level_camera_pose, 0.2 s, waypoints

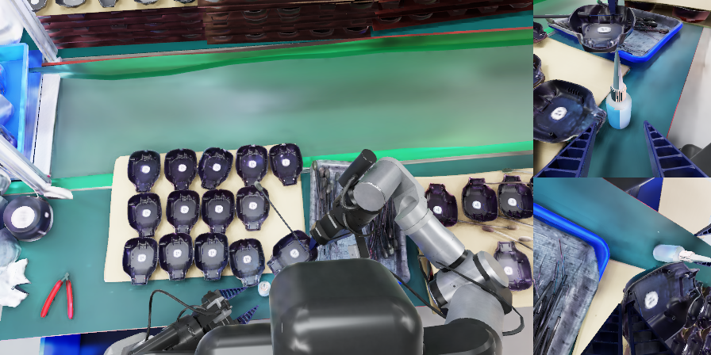R 113 1112 234, -37 86 -35, -79 -49 -37, 8. L -46 1159 116, 77 38 52, 56 0 -83, 51. Camera 1223, 0 94 35, 100 0 0
R528778309463586465421451463008 L489790279577538552556500417051

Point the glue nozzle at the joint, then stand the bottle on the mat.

R534775313481586453442452435000 L488791279577537552557499418052
